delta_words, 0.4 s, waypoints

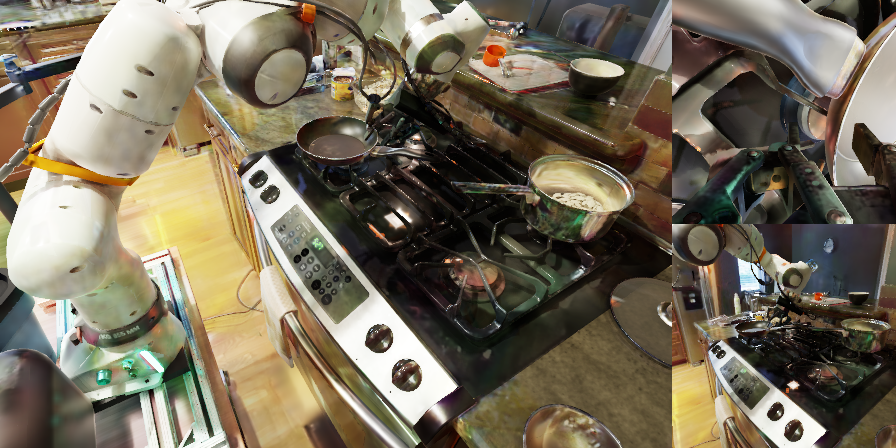R 98 507 852, -50 86 13, -87 -50 -2, 45. Camera 802, 0 68 73, 100 0 0

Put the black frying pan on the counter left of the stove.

R left 3 down 1 away 3 tipaway 1 close 44
